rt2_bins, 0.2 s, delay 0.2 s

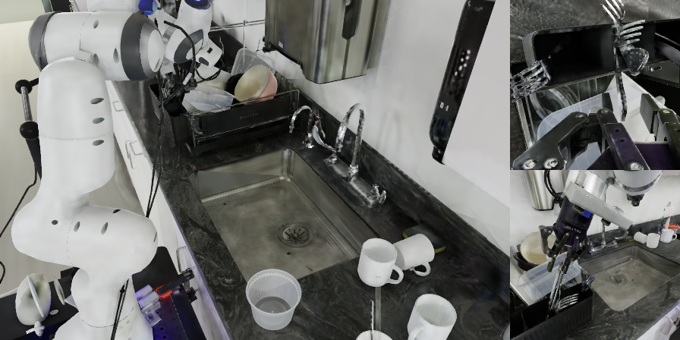R 382 619 226, -2 48 -88, 7 88 48, 30. Camera 34 -601 809, 36 72 -59, 90 -44 1

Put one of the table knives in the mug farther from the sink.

0 128 128 128 128 128 128 173
